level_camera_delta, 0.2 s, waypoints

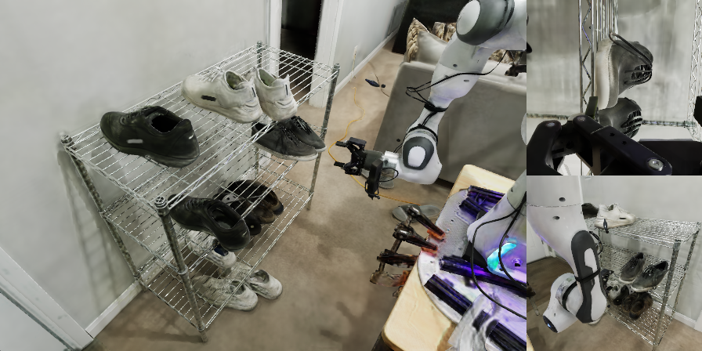R 274 708 894, -89 11 45, -10 -99 5, 88. Camera 634, 0 68 74, 100 -1 0

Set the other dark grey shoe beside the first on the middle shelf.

R497499503501498501499
